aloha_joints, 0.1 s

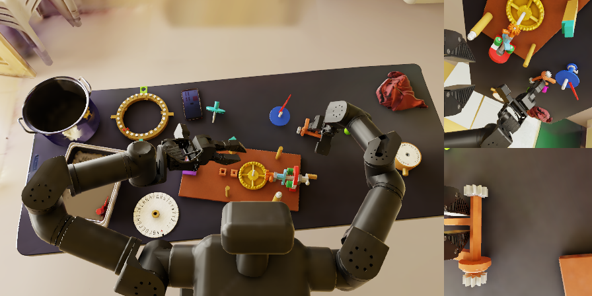R joints -83 -38 114 -48 40 -37 32, 600 -335 22, 32 -6 -94, 29 96 4, 21. L joints -137 64 -142 -137 -162 6 18, 366 18 325, 15 -80 -58, 45 -46 76, 33. Camera -47 52 1351, 39 2 -92, 1 -100 -2
[-2.400, 1.120, -2.473, -2.387, -2.821, 0.096, 0.315, 0.31, -1.441, -0.659, 1.988, -0.843, 0.691, -0.651, 0.560, 0.20]

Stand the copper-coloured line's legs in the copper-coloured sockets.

[-2.400, 1.120, -2.473, -2.387, -2.821, 0.096, 0.315, 0.31, -1.441, -0.661, 1.989, -0.844, 0.692, -0.652, 0.559, 0.00]
